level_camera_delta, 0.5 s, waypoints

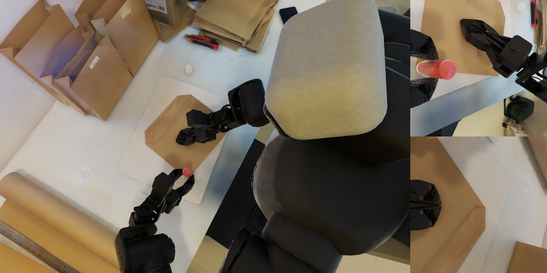R -100 933 257, -73 68 -10, -13 0 99, 0. L -60 890 124, 46 65 60, 82 -6 -57, 27. Camera 949, 0 96 28, 100 0 0

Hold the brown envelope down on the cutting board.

R505472522500499497500 L492442523518485474473
